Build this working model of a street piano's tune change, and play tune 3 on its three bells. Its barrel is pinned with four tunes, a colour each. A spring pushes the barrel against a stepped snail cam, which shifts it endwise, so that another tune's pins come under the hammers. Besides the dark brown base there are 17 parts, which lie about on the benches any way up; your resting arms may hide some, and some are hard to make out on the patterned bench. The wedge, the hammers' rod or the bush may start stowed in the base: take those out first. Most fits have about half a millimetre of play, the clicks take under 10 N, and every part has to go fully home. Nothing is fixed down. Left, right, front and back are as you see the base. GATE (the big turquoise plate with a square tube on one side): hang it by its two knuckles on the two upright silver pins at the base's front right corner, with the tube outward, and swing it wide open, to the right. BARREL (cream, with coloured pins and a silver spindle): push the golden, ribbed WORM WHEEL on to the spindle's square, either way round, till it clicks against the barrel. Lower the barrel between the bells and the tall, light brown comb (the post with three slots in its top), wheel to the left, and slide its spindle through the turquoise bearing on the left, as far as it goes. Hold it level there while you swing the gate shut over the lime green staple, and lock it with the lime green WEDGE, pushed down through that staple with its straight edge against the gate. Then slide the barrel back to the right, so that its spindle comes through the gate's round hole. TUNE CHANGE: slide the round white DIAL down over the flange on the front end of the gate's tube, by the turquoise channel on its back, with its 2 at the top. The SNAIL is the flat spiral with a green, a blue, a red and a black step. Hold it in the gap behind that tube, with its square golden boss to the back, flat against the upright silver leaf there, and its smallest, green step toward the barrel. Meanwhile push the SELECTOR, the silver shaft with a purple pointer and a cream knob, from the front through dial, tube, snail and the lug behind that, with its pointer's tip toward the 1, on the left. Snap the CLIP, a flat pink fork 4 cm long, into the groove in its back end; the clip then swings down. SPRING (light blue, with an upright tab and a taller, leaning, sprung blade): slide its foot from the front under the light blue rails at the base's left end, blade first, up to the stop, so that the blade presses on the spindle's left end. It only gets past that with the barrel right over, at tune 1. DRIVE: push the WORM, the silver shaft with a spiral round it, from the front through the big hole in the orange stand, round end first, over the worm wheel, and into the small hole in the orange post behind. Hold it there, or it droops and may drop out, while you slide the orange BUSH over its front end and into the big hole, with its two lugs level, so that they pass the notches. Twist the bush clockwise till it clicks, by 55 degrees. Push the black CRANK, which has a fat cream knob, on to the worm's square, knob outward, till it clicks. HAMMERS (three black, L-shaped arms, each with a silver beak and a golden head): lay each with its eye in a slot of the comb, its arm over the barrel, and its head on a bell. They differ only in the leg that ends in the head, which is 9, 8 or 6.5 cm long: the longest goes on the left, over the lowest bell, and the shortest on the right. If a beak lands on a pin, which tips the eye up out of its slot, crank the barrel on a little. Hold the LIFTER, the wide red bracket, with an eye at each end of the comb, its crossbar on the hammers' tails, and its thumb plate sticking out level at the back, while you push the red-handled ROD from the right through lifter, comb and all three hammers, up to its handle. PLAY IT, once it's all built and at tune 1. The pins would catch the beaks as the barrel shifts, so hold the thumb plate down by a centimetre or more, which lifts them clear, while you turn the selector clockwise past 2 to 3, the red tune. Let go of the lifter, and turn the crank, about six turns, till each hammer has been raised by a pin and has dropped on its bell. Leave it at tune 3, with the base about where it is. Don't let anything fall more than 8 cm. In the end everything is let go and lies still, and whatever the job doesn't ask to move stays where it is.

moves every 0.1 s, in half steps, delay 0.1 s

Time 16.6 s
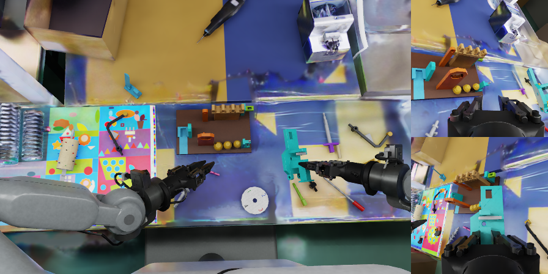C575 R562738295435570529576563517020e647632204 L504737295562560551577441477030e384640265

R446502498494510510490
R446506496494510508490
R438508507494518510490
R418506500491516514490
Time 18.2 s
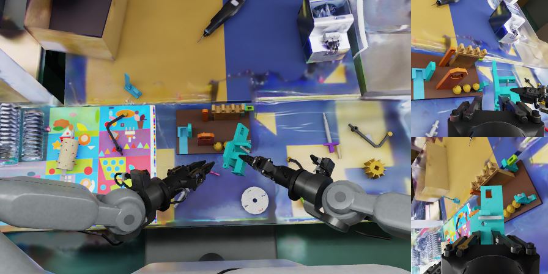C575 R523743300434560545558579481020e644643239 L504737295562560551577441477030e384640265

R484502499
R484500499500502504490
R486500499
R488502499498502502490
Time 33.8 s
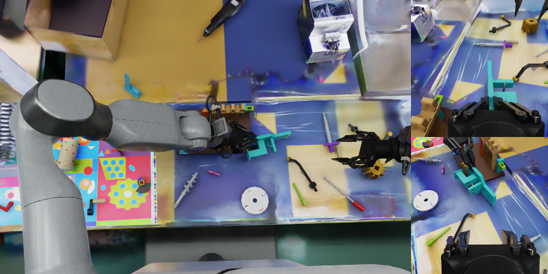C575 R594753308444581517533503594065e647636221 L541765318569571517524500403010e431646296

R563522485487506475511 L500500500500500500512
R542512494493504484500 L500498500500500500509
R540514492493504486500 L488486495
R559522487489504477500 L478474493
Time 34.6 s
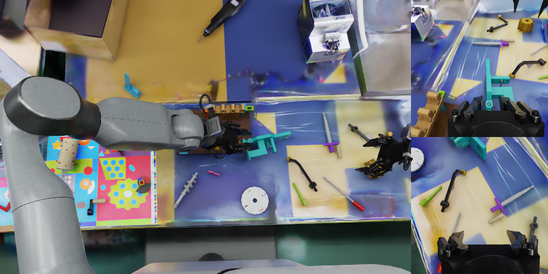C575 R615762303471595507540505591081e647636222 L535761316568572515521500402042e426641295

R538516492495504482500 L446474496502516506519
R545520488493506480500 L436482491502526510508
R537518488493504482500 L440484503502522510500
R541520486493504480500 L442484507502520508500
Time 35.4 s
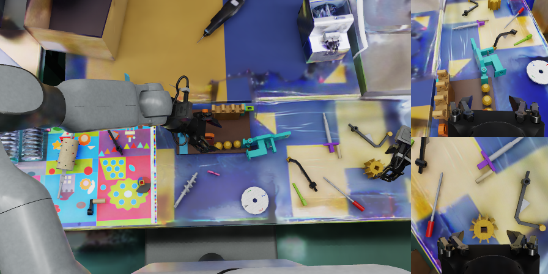C575 R633768299499600501547500588081e647637225 L510754314560580495490501400070e419624292

R500502496 L440490507504520508500
R500502496 L438494505502520510500
R500502496 L432494501501526512500
R500502496 L440496507504522510500
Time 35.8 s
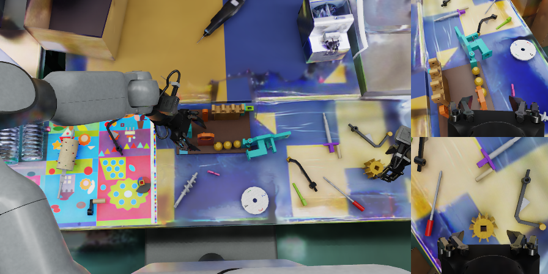C575 R634769299500600500547500588081e647637226 L496753314552584485473500404070e418619291

R500502496 L442496505502522510500
L432498499500526510500
L440496505502520508500
L440498505502520510500
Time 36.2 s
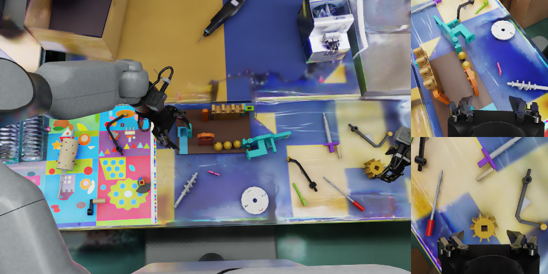C575 R634769299500600500547500588081e647637226 L483753314542588478456498410070e419615291

L432498501501526512500
L440498503502522510500
L440496503502522510500
L432498501502526510500
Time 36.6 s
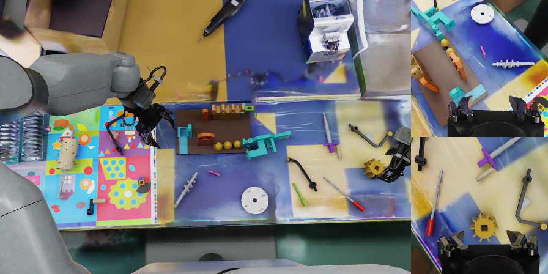C575 R634769299500600500547500588081e647637226 L470753313531591472442495418070e420613291

L442498503502522510500
L440498501502522510500
L434496499500526510500
L440496501500520510500
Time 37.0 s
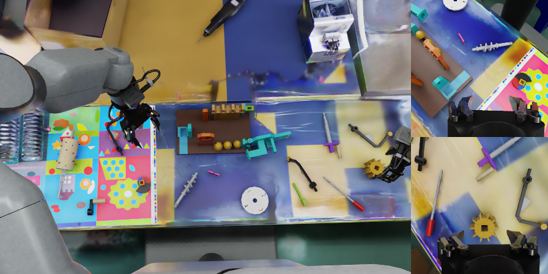C575 R634769299500600500547500588081e647637226 L457753313519593468429491430070e420611290

L440498503502522510500
L432498501501526512500e486498493
L440498499502520510500e482500493
L446498500500520508500
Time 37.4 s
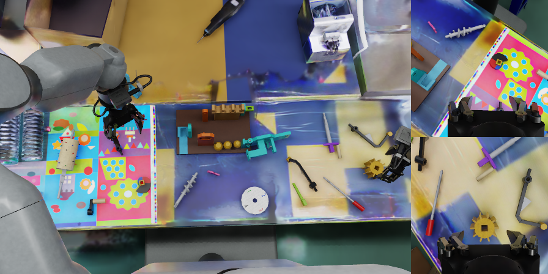C575 R634769299500600500547500588081e647637226 L443753313505594467419484443070e420611290

L436498497500526510500
L442498499500522510500
L442502497500522510500
L434508497502526510500e478508493
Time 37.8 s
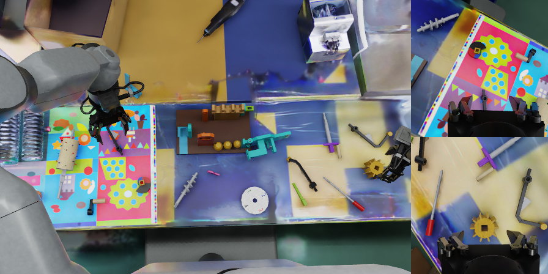C575 R634769299500600500547500588081e647637226 L431753313493594467412478457070e419610289

L442508493500522508500e476508491
L448516492498520508500
L442524495500524510500
L440526493500522510500
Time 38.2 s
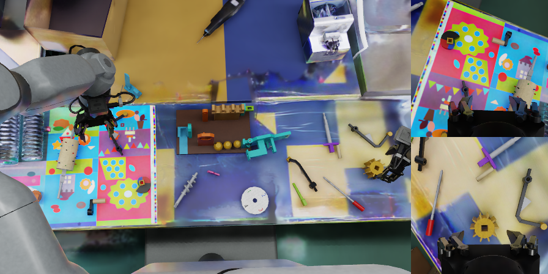C575 R634769299500600500547500588081e647637226 L418756314480593470408472473070e416612289

L442528491498520510500
L440534491498522510500
L442534491500520508500
L464522492500512506500
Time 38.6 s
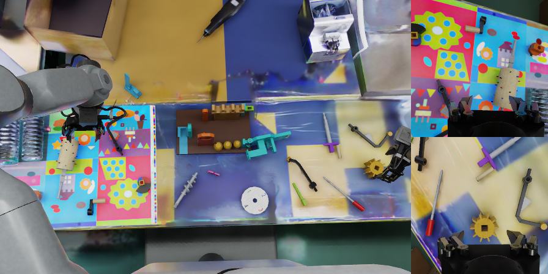C575 R634769299500600500547500588081e647637226 L406762314469592475407465488070e415616289

L472518495498510506500
L470518499500512504500
L468518497500510504500
L474514495500508504500e516506509
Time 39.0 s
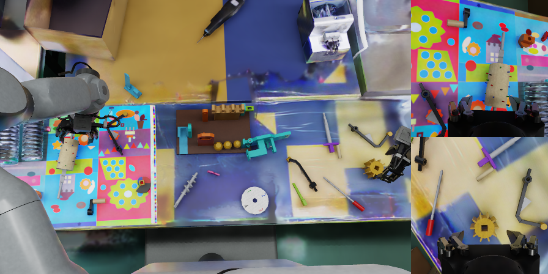C575 R634769299500600500547500588081e647637226 L399766314464590478408462496070e415619290

L482512495500506504500e522502511
L482506497498506504500
L486508497
L488506499500504502500
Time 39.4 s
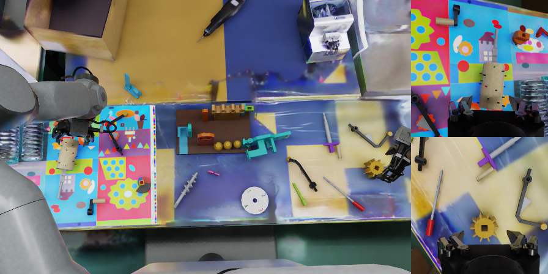C575 R634769299500600500547500588081e647637226 L396768313461590479408460500070e417620291

L490506498
L490506494500504502500e514500507
L490506496e518500509
L492502496
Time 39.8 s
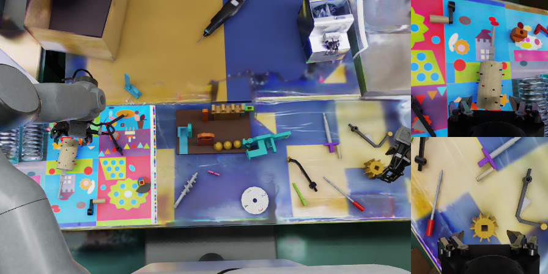C575 R634769299500600500547500588081e647637226 L394769313459589481409459502070e418621292

L494502498
hold
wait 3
L498468494510508494500
L496436492521512487500
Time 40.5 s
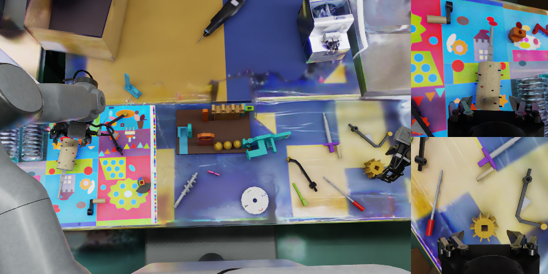C575 R634769299500600500547500588081e647637226 L393769313459590483409459503070e418619291

L501446482523512485500
L505476480523512485500
L505494474521512483500
L501496480523512483500
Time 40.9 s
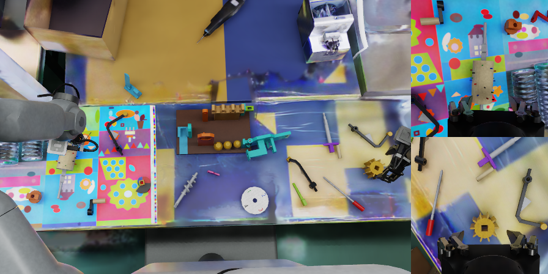C575 R634769299500600500547500588081e647637226 L392761312468595503405468506070e407607281

L501502480525512483500
L501506480523510485500
L501512480517508489500
L503514488510506492500
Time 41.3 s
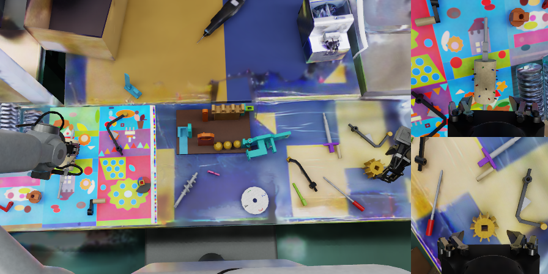C575 R634769299500600500547500588081e647637226 L392762310480595523403477510070e396606272

L502516492506502494500
L502514494504502496500
L500512496504502496500
L498510498504502496500
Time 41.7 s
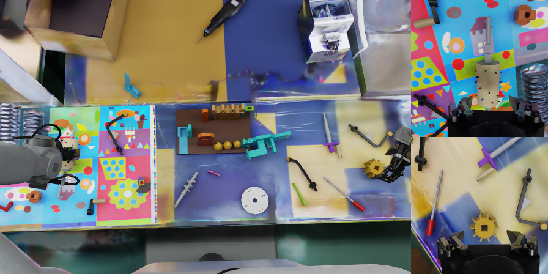C575 R634769299500600500547500588081e647637226 L392764309484595528403480511070e393608270

L496510496504502498500
L498510496504502498500
L500508496
L498504498
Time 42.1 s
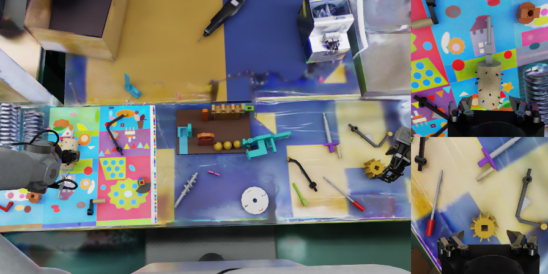C575 R634769299500600500547500588081e647637226 L392766308486594531402482512070e392610270

hold
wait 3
L500520508502502492500
L497536516501502488500
L489532512500500492500
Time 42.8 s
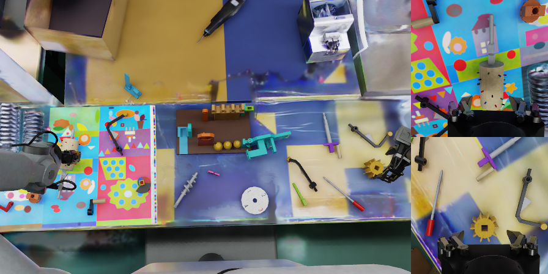C575 R634769299500600500547500588081e647637226 L392769309491594532402486513070e391613269

L493524516
L496524510500500496500
L497520512
L496516510
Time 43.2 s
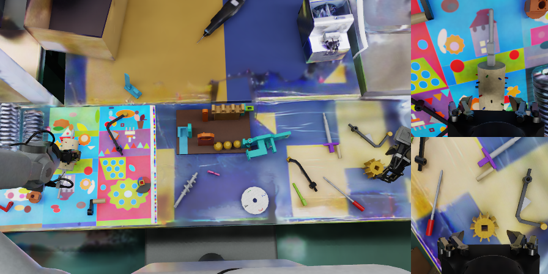C575 R634769299500600500547500588081e647637226 L391775311494595532401489514070e390618270

L500514506
L502510506
L502508506
L502508506
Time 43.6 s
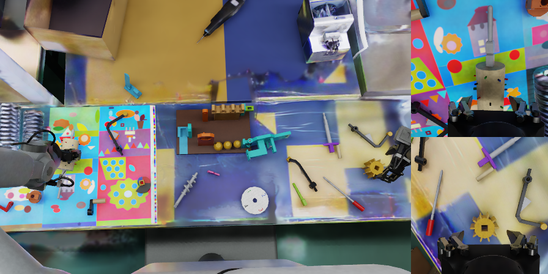C575 R634769299500600500547500588081e647637226 L390778312494595532401489513070e390621271

L500510506
L500510506
L502506506
L502502504500500498460
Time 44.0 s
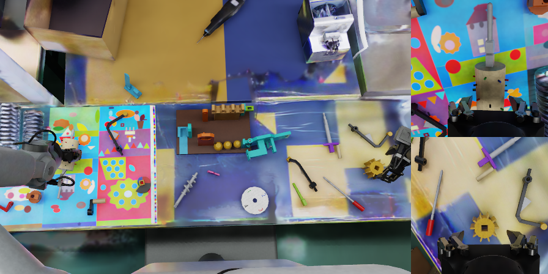C575 R634769299500600500547500588081e647637226 L390780313494595532401489513070e390622272

L502500502500500498460
L500498502500498500460
L500498500500498500460
L502498500500500500460
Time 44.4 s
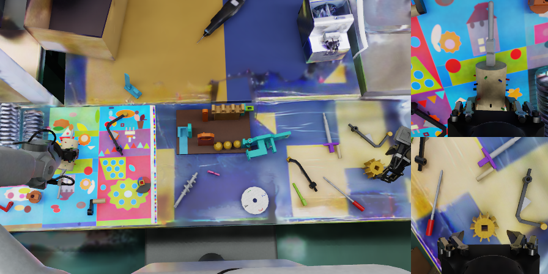C575 R634769299500600500547500588081e647637226 L390780313495595532401490513050e390622272

L502498502500500500460
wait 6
R502510500 L502472500
R502522500 L502442500
R502534496 L512430499498494494490
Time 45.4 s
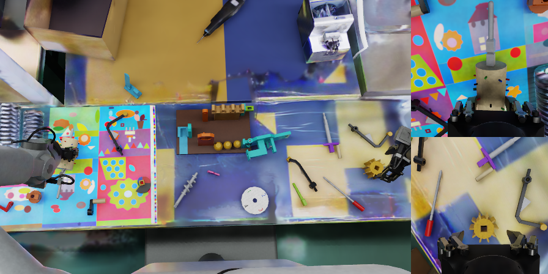C575 R634770299500600500547500588081e647638227 L391776313495595532401490513051e390619270

R500542496 L522434491495488486490
R500536496 L524448493497490488490
R500530496 L530454495495486484490
R500526498 L543456490491480478490
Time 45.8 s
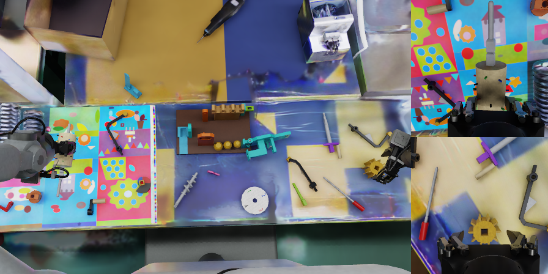C575 R634777299500600500547500588081e646639231 L395763312500596528400499506051e388608264

R500518498 L528466497495486484490
R500516498 L528478495495488486490
R500518500 L530482491495484484490
R500518498 L532482497497486484490
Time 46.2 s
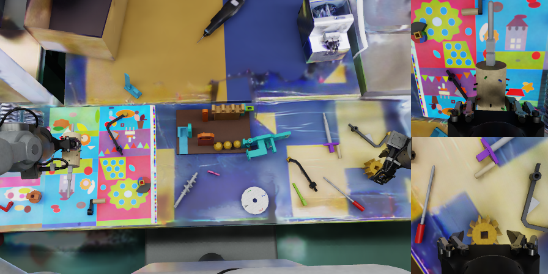C575 R634781299500600500547500588081e645640233 L402757311510597524401511493051e386603259

R500512498 L520488499496492490490e500494494
R500506498500498500460 L516494499496494492490e502496500
R500502498500498500460 L516496497496492492490
R502500498500500500460 L514496499498492492490
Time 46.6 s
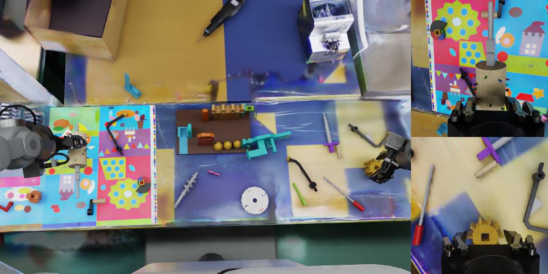C575 R634782299500600500547500589066e645640235 L407755310516596522403519486051e385602257

R502500498500500500460 L514496501498494492490
R502500498500500500460 L512498499498496494490
R502500498500500500460 L508498500498496496490
L508498500498496494490
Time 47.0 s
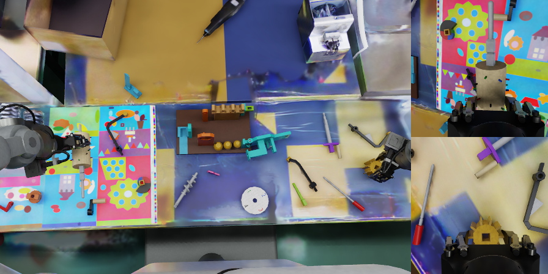C575 R634782299500600500546500589062e645640235 L410754310519596521404523482051e384603256

L508496500498496494490
L504498500500494496490
hold
hold
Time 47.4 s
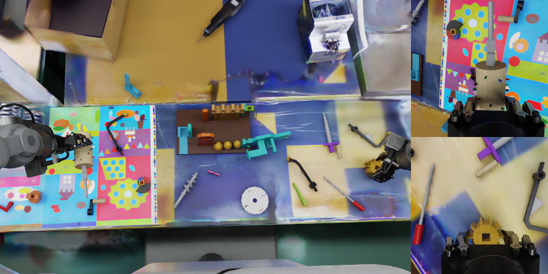C575 R634782299500600500546500589062e645640234 L411754310522595521406526479051e384603255

hold
hold
R500470500 L522496497496490490490
R498440500 L544492494491480478490
R497452512 L534494498495488484490
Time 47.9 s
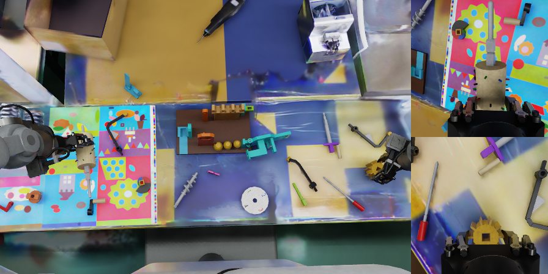C575 R634779297500600498546501589062e646640232 L414753309526594520409531473051e383603254

R487452513504500504490 L524498501497490488490
R478438505502500506490 L530498495493484484490
R475430513504500506490 L532498493493484482490
R471432513506498508490 L532498495495486484490
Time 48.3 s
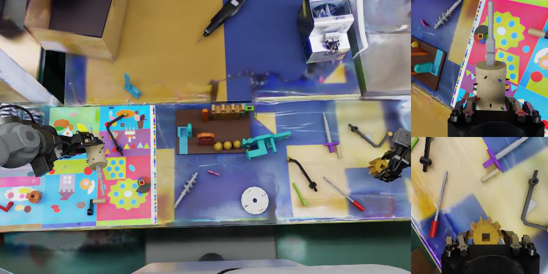C575 R631769297498600499546502589062e647637226 L421752308535592520417540462051e381605252

R465432512506498510490 L532500493493486484490
R463430510504498510490 L534500492493486482490
R475452511504498506490 L520502495497490488490
R473454511504498508490 L520500495496490490490
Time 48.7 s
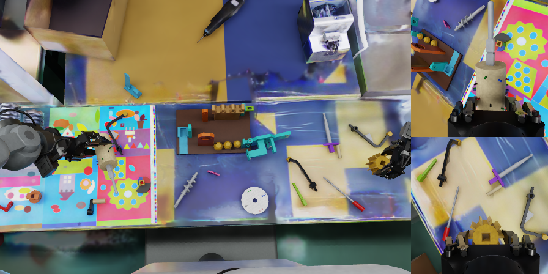C575 R625757298491600500544504590062e647636219 L428752307544588520426548452051e379608251

R464444506502498510490 L530498495495486486490
R459432512506498510490 L536500492493486482490
R473452511504498506490 L524502493495492488490
R470458509504498510490 L520500495494490490490
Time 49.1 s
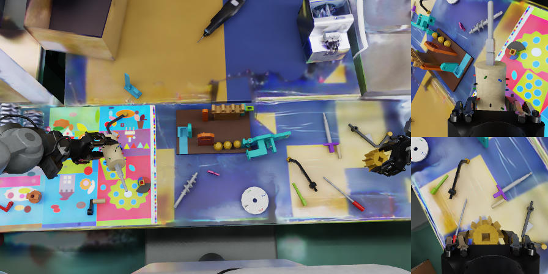C575 R618747298485599500542506590062e647636215 L434751307551584521436553444051e378611250

R452452508503498514490 L528496495495486486490
R444446509503498516490 L535498490493486482490
R464462508504498510490 L524500491495492488490
R460472508504496510490 L522500495494490490490
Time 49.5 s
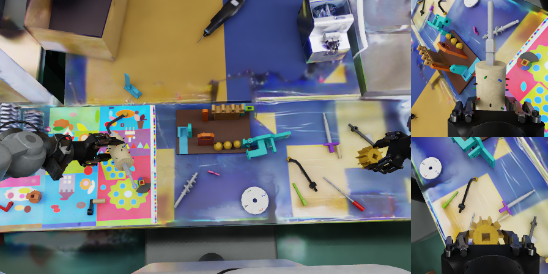C575 R610738299476597501541509591062e647636213 L439751306557579523447556437051e377613249

R438472505503496516490 L530496495495486484490
R428470507503494520490 L535496490493486482490
R454478508503496514490 L522500491494490490490
R452482506503496512490 L534500494492490500490
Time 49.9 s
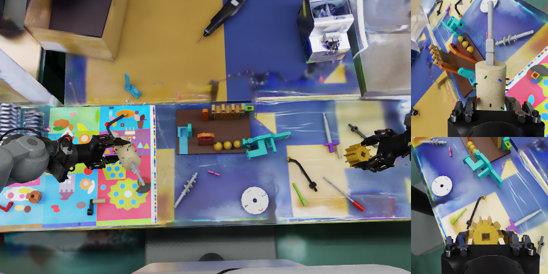C575 R599734299465594501537513592062e647636212 L444750305562574525458558430051e376615249

R434482507503494518490 L550502492486486503490
R424482505503494520490 L567498487484488505490
R450488504501496512490 L543500488488494503490
R448490502501494514490 L545500488488492501490
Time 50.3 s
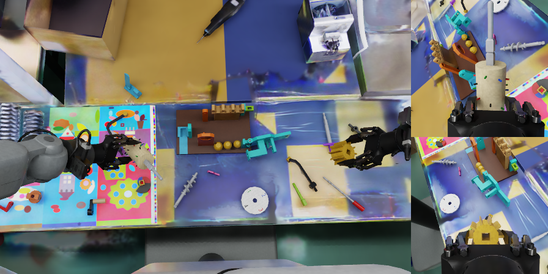C575 R587730300455589502533515593062e647636214 L453750305557578524464551422051e379614254

R432488505503494518490 L548504490484486505490
R426490503503494520490 L565500485484488505490
R448494498501496514490 L545500490490492504490
R450496498499496512490 L543502488488492503490
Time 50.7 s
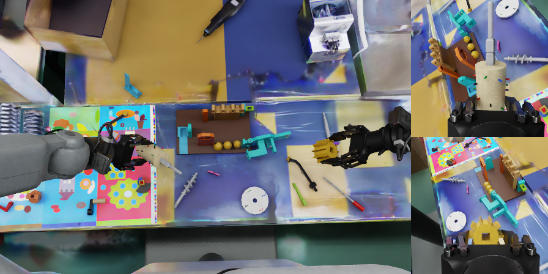C575 R575728300444583502528517595062e647636216 L463750304552582522470542414051e384613261

R432490501501494518490 L548502490484486505490
R420490500501492520490 L563498489484488505490
R448496498499496514490 L543500490490494504490
R446494498501496514490 L543502490490492504490
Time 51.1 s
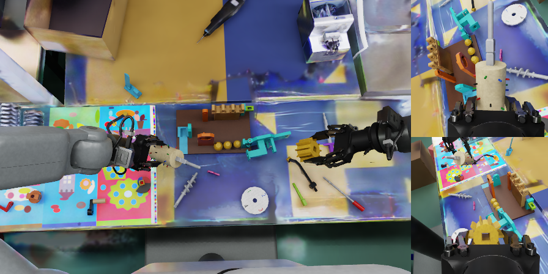C575 R563727301435576501523519595062e647636221 L472750302547586518477532408051e389614268

R434490501501494518490 L549504488484486505490
R422488496501492520490 L565500487484488505490
R448494500501496512490 L542500494490492504490
R448494496499496512490 L540500496490492504490
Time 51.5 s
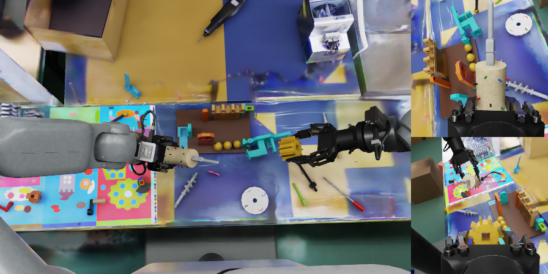C575 R551725301426567500518520596062e647637226 L482750300542590513485521403051e396615276

R434486499501494518490 L544504494486486505490
R434488497501494518490 L554500494486488505490
R450492498499496514490 L540502496490490504490
R474498499500496506490 L536502500492492504490
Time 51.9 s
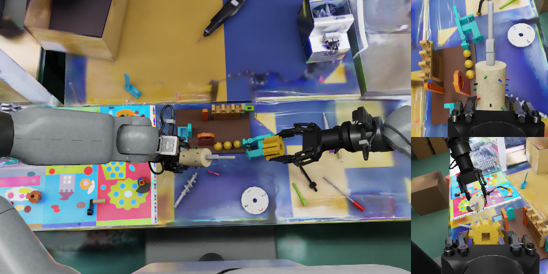C575 R540722301419558498513521597062e646637231 L490750299538592508493511401051e403617282

R490500500 L530504497492492504490e543494528
R496500502 L530500499494494502490e545486526
R496498502 L520502501494494504490
R496498500 L514502503496494504490
